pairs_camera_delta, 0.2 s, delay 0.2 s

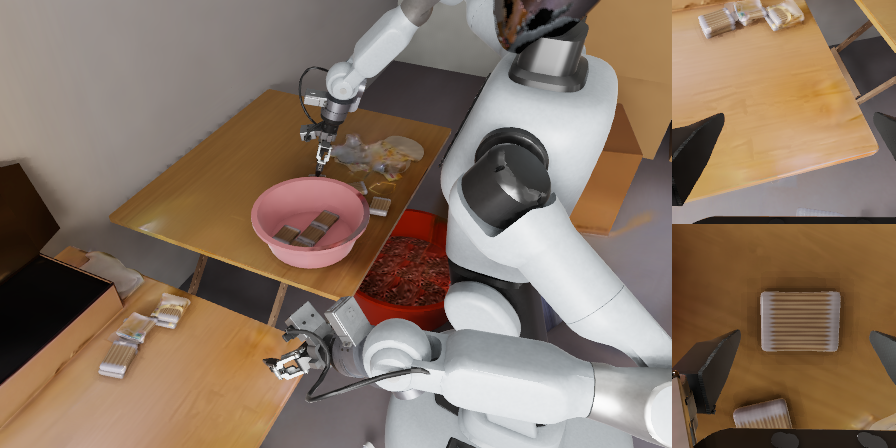R -55 -168 1602, -25 73 63, 4 -65 76, 88. L -96 217 963, -63 11 77, 64 -50 59, 98. Camera 970, 0 -76 -65

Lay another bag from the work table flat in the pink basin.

R: position x=-2 y=+21 z=+18 rotation rx=+0.1 ry=-0.3 rz=+0.1 grip=+1
